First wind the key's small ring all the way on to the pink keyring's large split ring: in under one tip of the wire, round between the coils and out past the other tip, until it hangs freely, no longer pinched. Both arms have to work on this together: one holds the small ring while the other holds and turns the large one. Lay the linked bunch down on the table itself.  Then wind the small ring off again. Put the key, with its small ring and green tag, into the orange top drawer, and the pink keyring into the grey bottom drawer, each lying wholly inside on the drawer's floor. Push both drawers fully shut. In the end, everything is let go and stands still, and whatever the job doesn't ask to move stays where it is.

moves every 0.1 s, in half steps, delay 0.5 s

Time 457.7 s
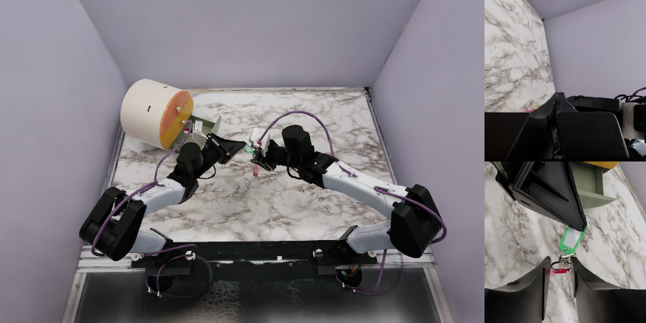C560 R510688366420543541532472591030 L501682376566503575522404484002

R480452508509498516490 L499520501
R480454508511498514490 L499512501
R484462507507498513490
R490478504503498509490
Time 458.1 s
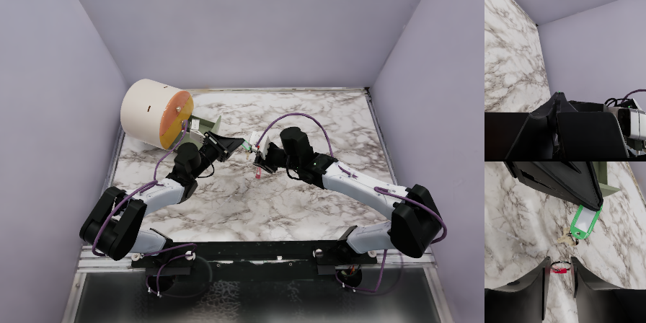C560 R512691366423548542532472591030 L500679377564498577519403482002

R494494497
R499502496
R499506496
R501506499
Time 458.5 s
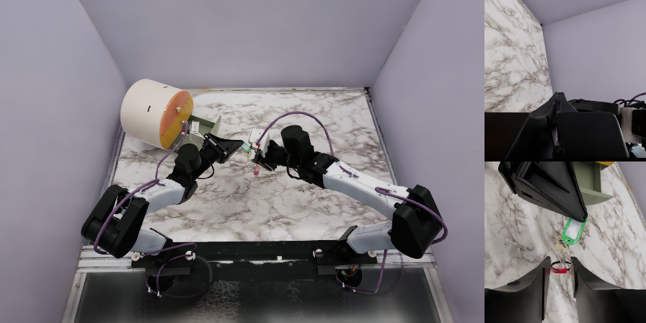C560 R510686368420542544533469589030 L499682378564501577520403484002

R501506499
R501506499
R501506499
R501506499
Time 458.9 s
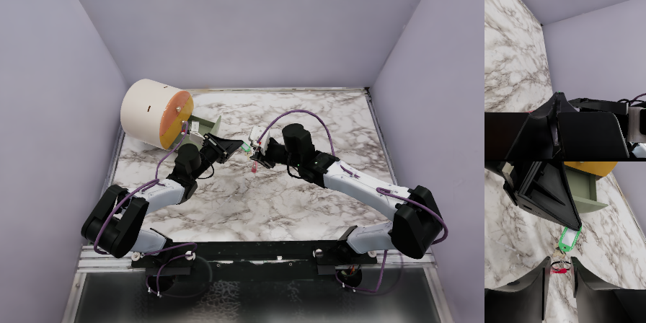C560 R509684368419539543533470589030 L499682378564501577520403484002

R503506500
R501506499
R501506499
R507506496496504501490 L483488494501500516498
R514506495493506504490 L466478488502500531498
R519504493491508505490 L451468483504500545498
R523506489490508507490 L450462479507504554498
R523506492484510509490 L452476482501506559498
R520510495479512509490 L452500479495506565498
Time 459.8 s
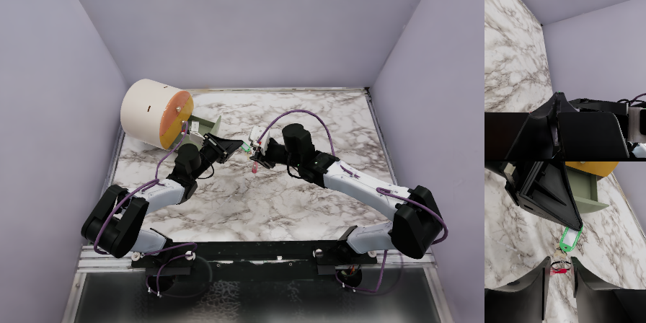C560 R509684368419539543533470590030 L499682378564501577521403485002

R514508498476514512490 L450512479491506566498
R511506497473514512490 L448512475490508568498
R492492518470518518490 L444504473491508566498
R476480539465522522490 L441498473494508566498
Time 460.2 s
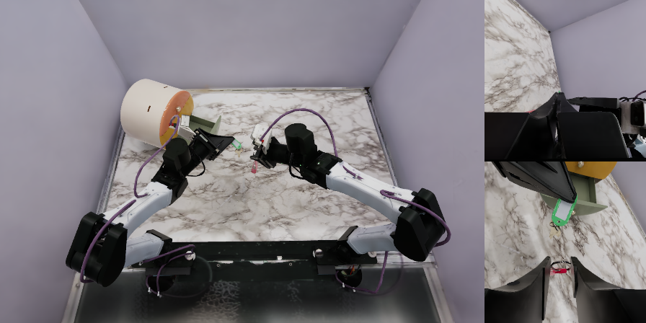C560 R510681367418537544537474589030 L490672376560506580538410478002

R453470558475518521490 L444500473494508561498
R442480566483512514490 L447502473496508556498
R449496559490508507490 L454506478496506548498
R445498558497506506490 L454502480496504545498
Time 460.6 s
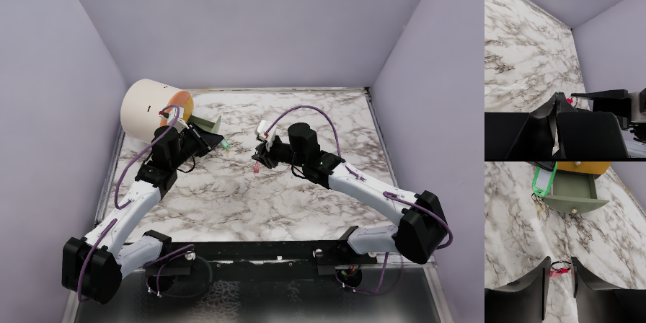C560 R511681367419537545543486589030 L482669374555524580562424480002

R440494559500506506490 L452496485497502544498
R435490562503506506490 L452488487500502544498
R429492565506506506490 L449486490500502544498
R426494565506508506490 L447490490499502545498
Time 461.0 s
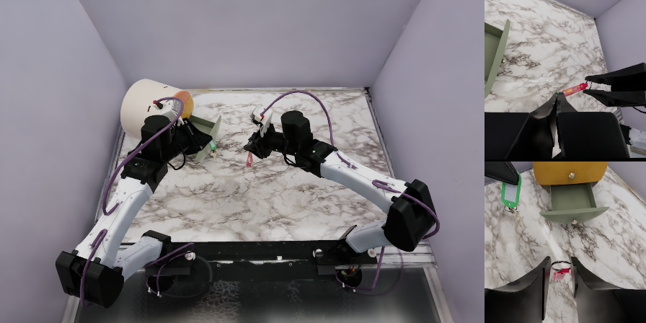C560 R503676375418535546549499587030 L474667371550537578578441478002

R432496562506508506490 L446494493497502544498
R430498563506508506490 L446496493497502544498
R429500565506508506490 L444496493499502545498
R432502562506508506490 L446494493497502544498
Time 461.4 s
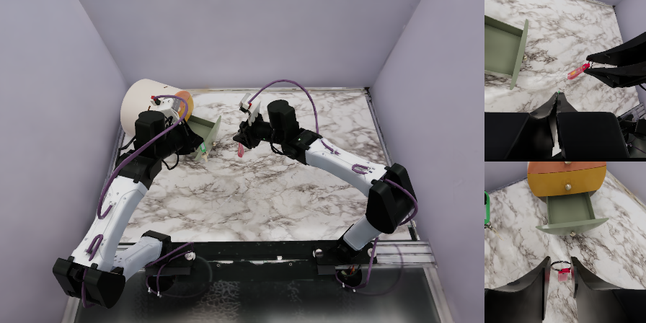C560 R494675383418534546549501587030 L468665369543544578587456477002

R429506562504508504490 L444492493499500545498
R428510560504510504490 L442490494499500545498
R436510555506510503490 L445492494499500542498
R435518553501508501490 L459496497498500532498
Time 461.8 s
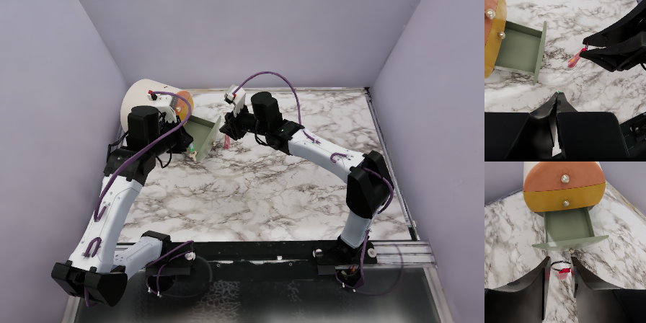C560 R483674391418531547550501587030 L461663368535551579593473476002

R434526552500508500490 L475498499498502521498
R445524547500508500490 L487502501495502513498
R447540542499506499490 L491500503497500508498
R452550534497506497490 L496498504497500506498
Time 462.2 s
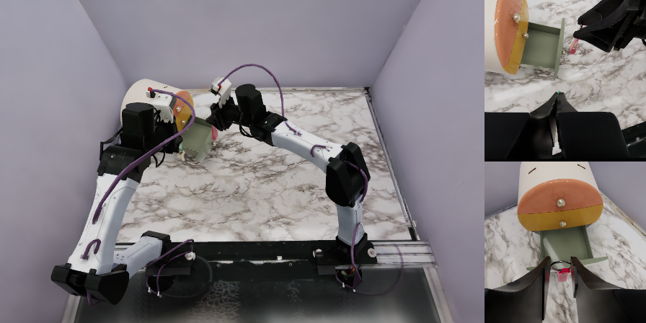C560 R471673400417526549551500586030 L453661367525555580597491476002

R460542530499506499490 L496494504
R467550526497506497490 L498494504
R474552522497506494490 L499496501
R475544523499506496490
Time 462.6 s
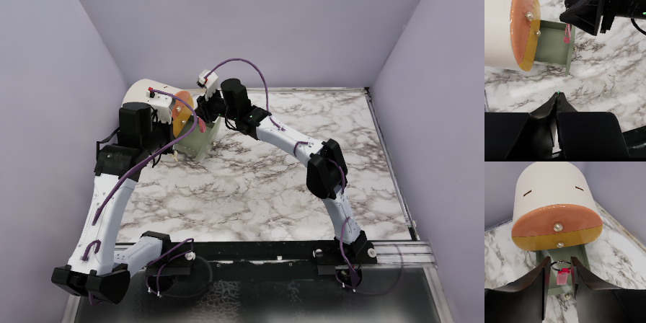C560 R461674406417523550552500585030 L451661366522557579597498475002

R483542519499506496490
R487544515499506496490
R491544511499506496490
R491540511499506496490
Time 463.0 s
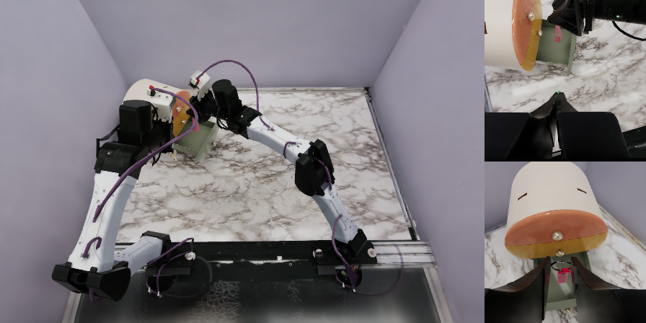C560 R455677410417523550552500585030 L450660367520558579597500475002

R491538511
R490536512
R490536512
R491530511
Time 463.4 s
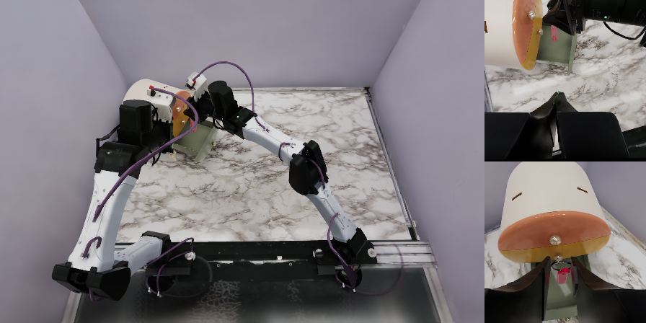C560 R453681412417523551552500585030 L450661367520559579597500475002

R493524510
R494518508
R497512508
R497514508
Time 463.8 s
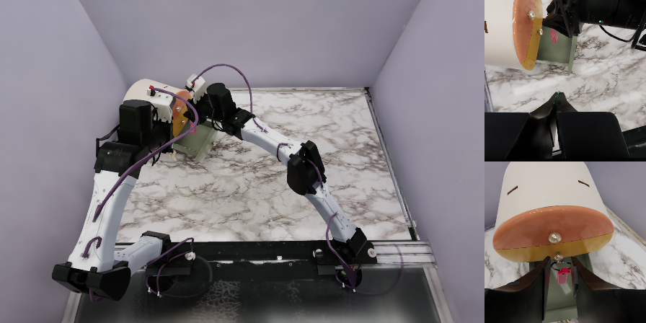C560 R452684412417525551552500585030 L450661367520558579597500475002

R497514508
R497514508
R497512506
R498504504
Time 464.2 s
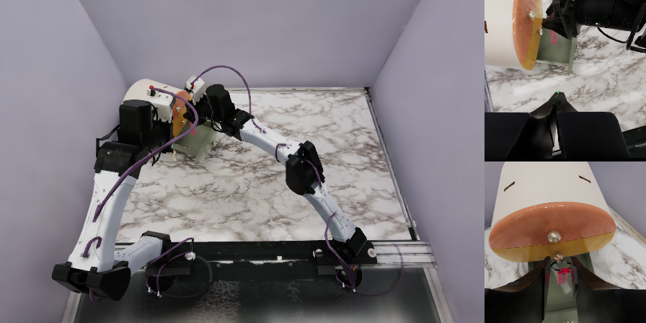C560 R451685412417525551552501585030 L450661367520558579597500475002

R500494503
R500492500
R500494500
R501496499
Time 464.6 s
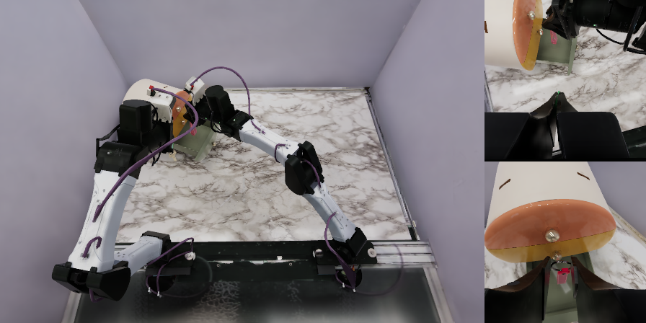C560 R451688413419526552554500584030 L450661367520558579597500475002

hold
hold
R501512499
R501528499
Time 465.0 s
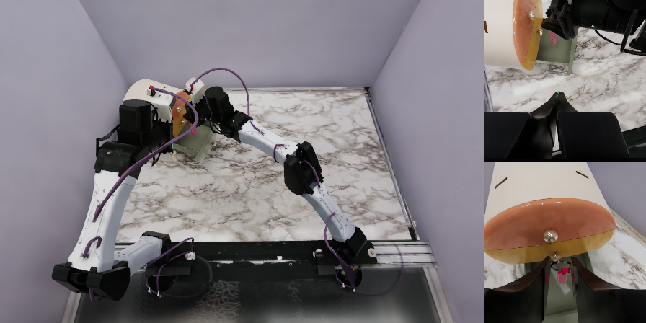C560 R451687414419525553555500584030 L450661367520558579597500475002

R501542499
R503556497
R509540486496498496490
R512522475496498493490
R516508465493498490490
R524504455491498484490
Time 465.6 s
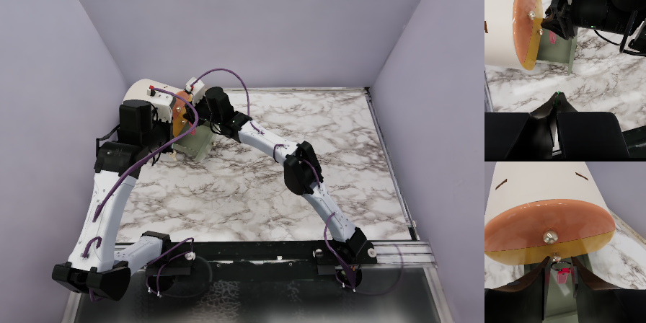C560 R451690414419524553555500584030 L450661367520558579597500475002

R525494454491500484490
R529486456491500484490
R532484458491500484490
R534494460492500483490
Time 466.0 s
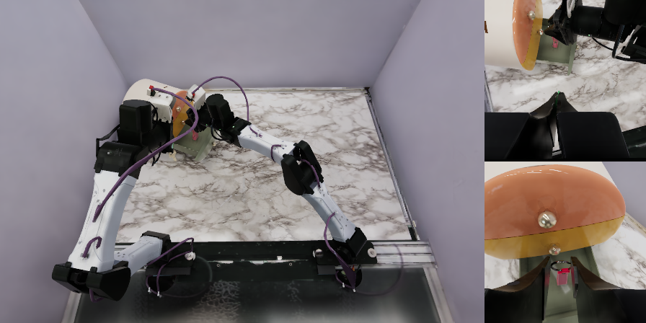C560 R451697412419527552554500584030 L450661367520558579597500475002

R532504461491500481490
R532512461489498480490
R529514461489496480490
R532514461489496477490
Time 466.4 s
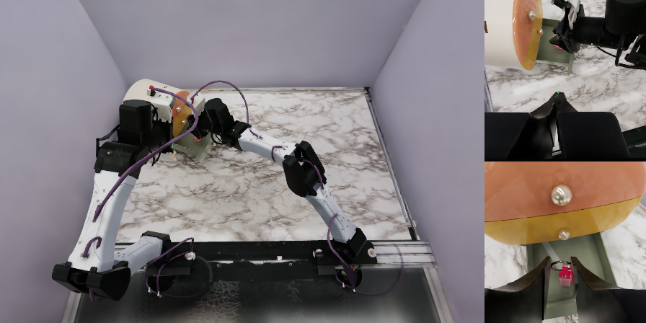C560 R453699407421534550554501584030 L450661367520558579597500475002

R532514464492496480490
R529512464493496481490
R529510464493498484490
R528510465495498486490
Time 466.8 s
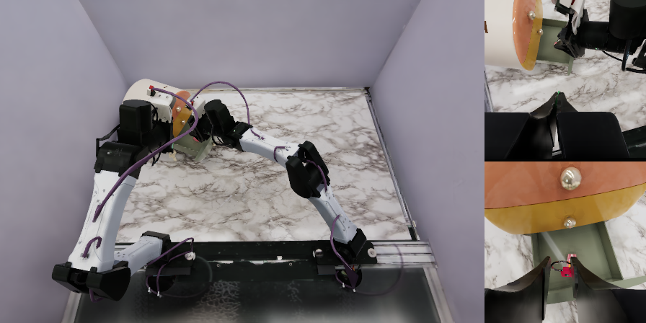C560 R455701403423541548554502584030 L450661367520558579597500475002

R520508478496498487490
R513506488497496489490
R507506499499496490490
R503512503499494490490
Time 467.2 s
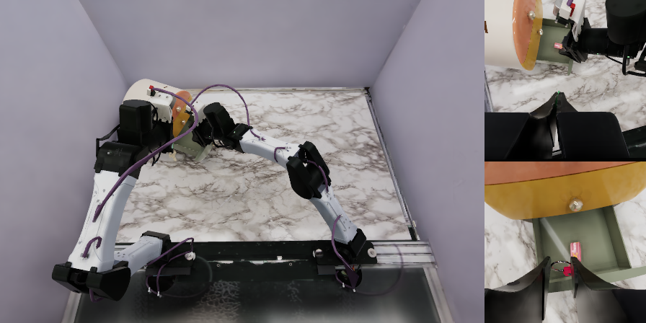C560 R457706399426549546553502585030 L450661367520558579597500475002

R497518508499496490490
R494534511496496490490
R494548511495496489490
R495552510493496487490
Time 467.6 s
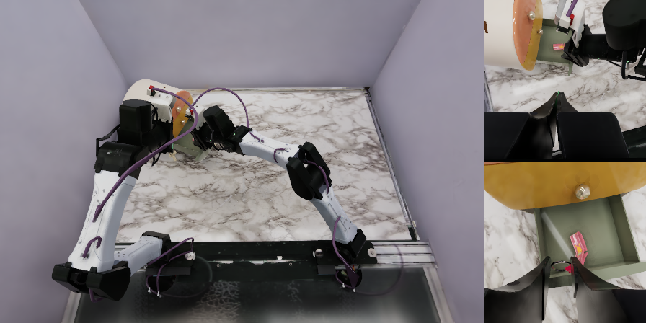C560 R458707397427551545553502585030 L450660367520558579597500475002

R495548510495496489490
R494540511496496490490
R497542511496496490490
R498548510495496489490
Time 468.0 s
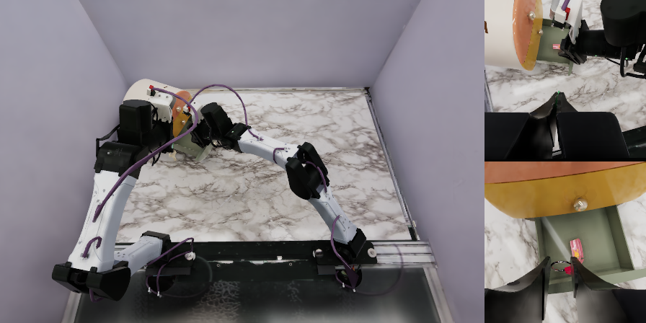C560 R456706399426550545553501585030 L450660367520558579597500475002

R503550509493496487490
R504554507492496486490
R508558503491496484490
R510562505491496484490
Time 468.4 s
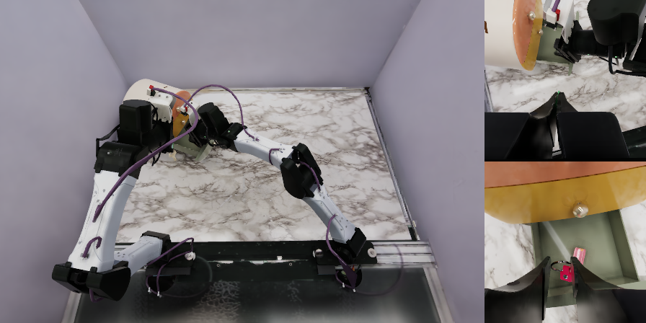C560 R452708402426549545552500585030 L450660367520558579597500475002

R513566505489496483490
R513568505491498481490
R518568502491498481490
R524568496489498480490
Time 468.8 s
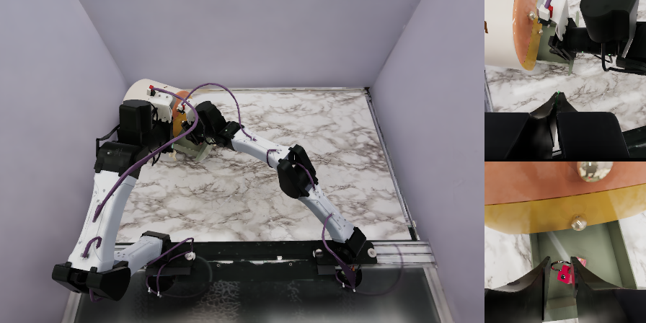C560 R449707404425547546552500585030 L450660367520558579597500475002

R527568494489498480490
R527568494489498480490
R527568494489498480490
R527568494488498478490
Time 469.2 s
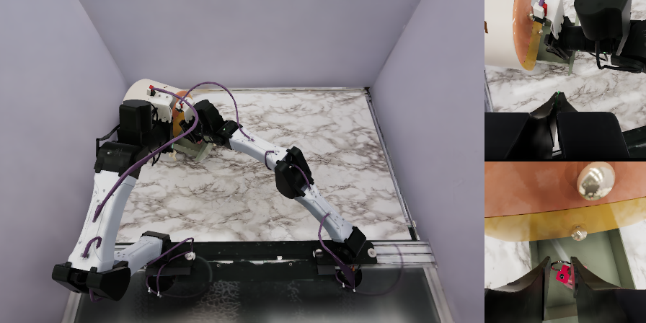C560 R447707406424546546551500586030 L450660367520558579597500475002

R526568495488498481490
R527566496488500481490
R526564498489502483490
R525560501489504483490
R523552503492504486490
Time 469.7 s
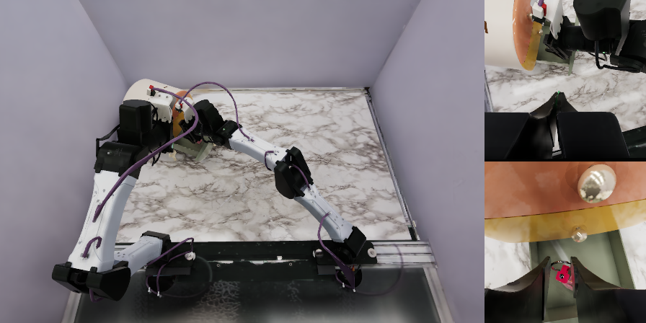C560 R447707406423546545551500586030 L450660367520558579597500475002

R521542505493506487490
R504498507
R503482503498504504490
R500478503500504506490
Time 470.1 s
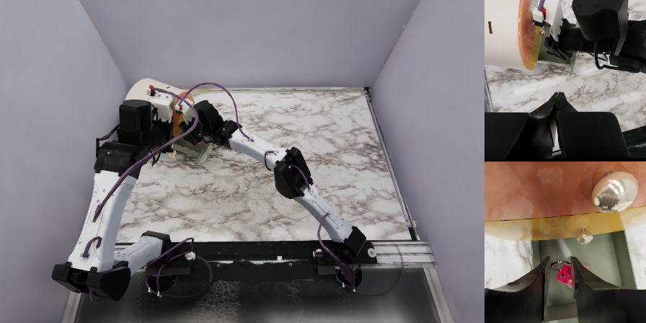C560 R448710404424549542548500588030 L450660367520558579597500475002

R500480503500504506490
R500480503500504506490
R500480503500504506490
R500482503
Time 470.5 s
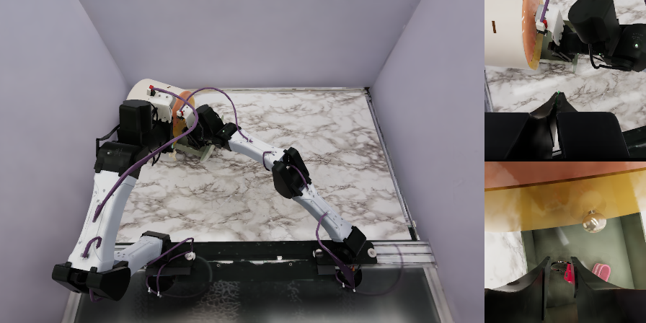C560 R450718404428556541549499587030 L450660367520558579597500475002

R499482501
R499482501
R497482500
R497484500
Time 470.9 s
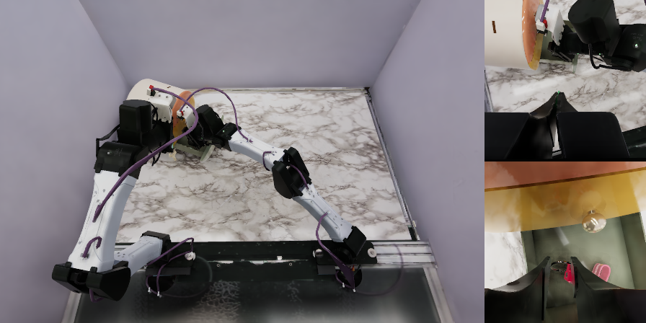C560 R450718405428555541549499587030 L450660367520558579597500475002

R497484500
R496484498
R494484500
R494486500
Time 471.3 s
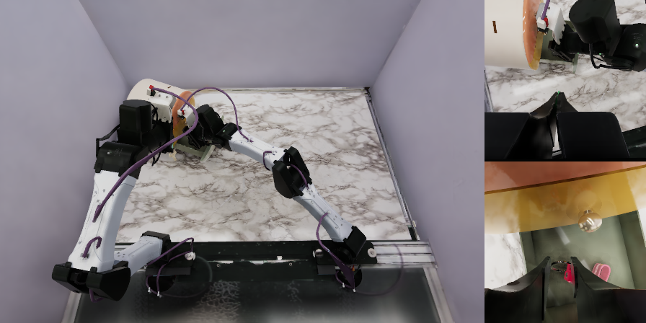C560 R451718405428555542551500586030 L450660367520558579597500475002

R493486498
R493486498
R494484497
R493480496
R493478496
R493478493
R495482491
R492480491
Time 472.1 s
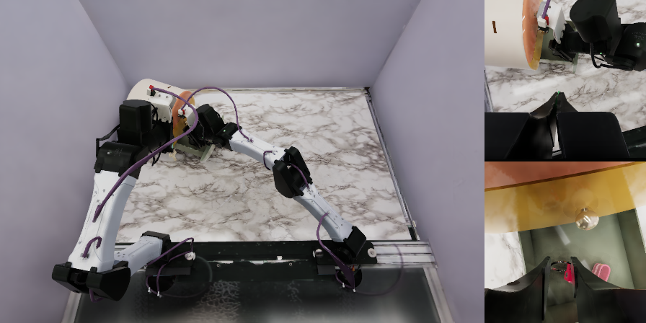C560 R451718405428556542551501586030 L450660367520558579597500475002

R490474487
R489470486
R486464483503496503490
R482460481504496504490
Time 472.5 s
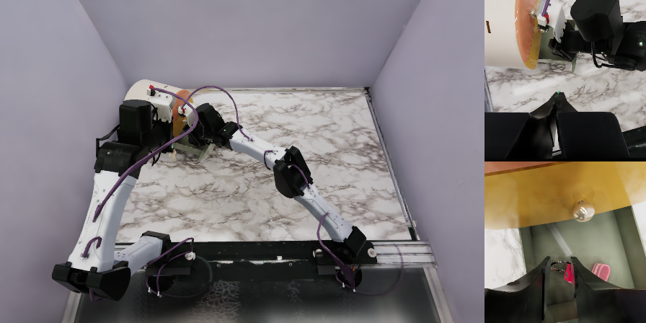C560 R451716405428555543552500586030 L450660367520558579597500475002

R479454478505496509490
R475450477507494510490
R474450478507494510490
R472454482507494510490
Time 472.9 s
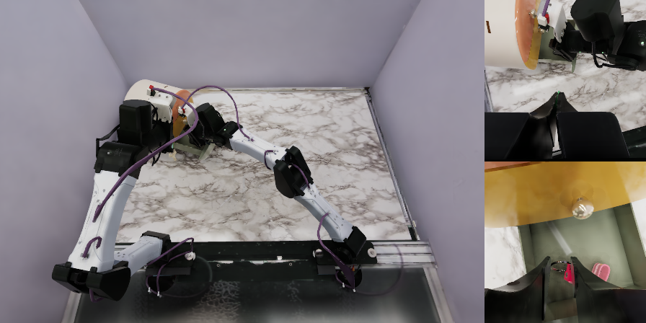C560 R452716405430557543552500585030 L450660367520558579597500475002

R472460485507494510490
R472458485507494510490
R472458485507494510490
R472458485507494510490
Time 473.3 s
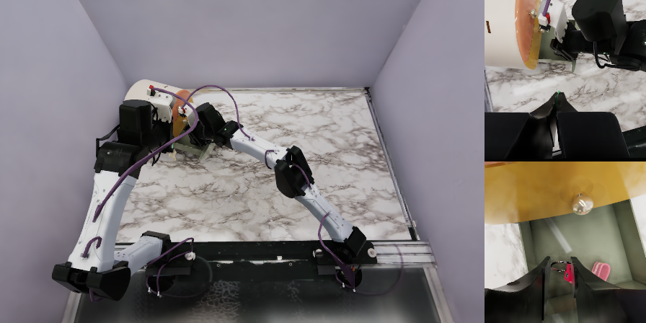C560 R453715404430558543553500585030 L450660367520558579597500475002

R476460489507496510490
R476460489507496510490
R479462492507496510490
R484466501505498509490
R491474508505498509490
R494484511504500507490
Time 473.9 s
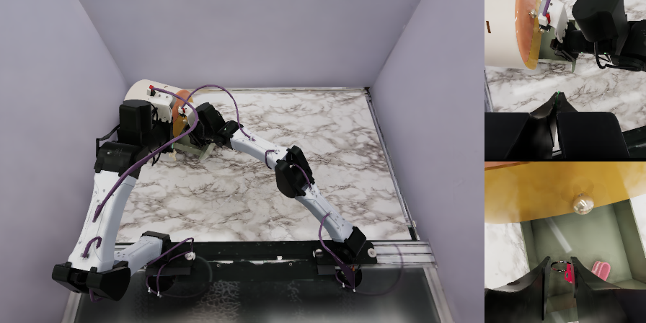C560 R453715403431558543552500585030 L450660367520558579597500475002

R498498507
R500504503
R501508501
R503510500
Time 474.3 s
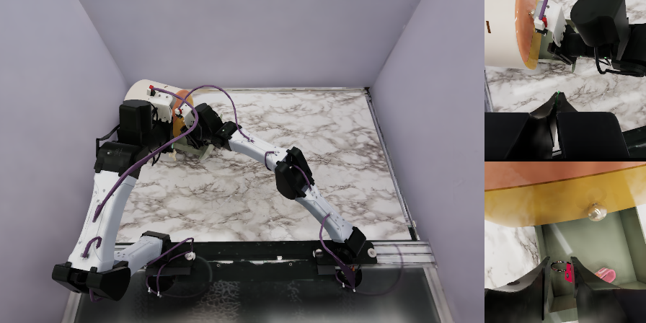C560 R450710401428555543551500586030 L450660367520558579597500475002

R504512499
R504512499
R504512499
R504510499
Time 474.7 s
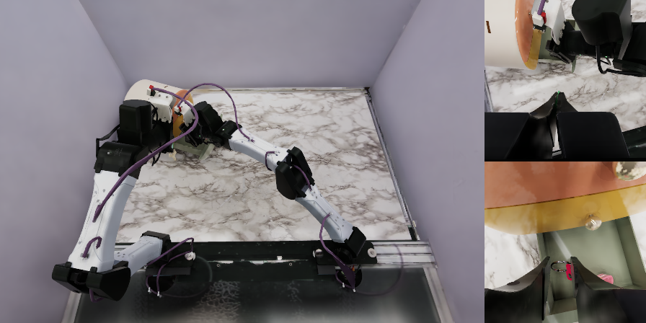C560 R449709402427552544551499586030 L450660367520558579597500475002

R503506500
R504504502
hold
hold
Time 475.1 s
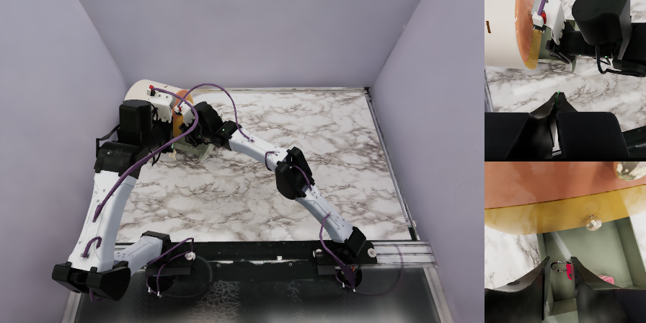C560 R449709402427552544551500586030 L450660367520558579597500475002

hold
hold
hold
R493500501503498503490
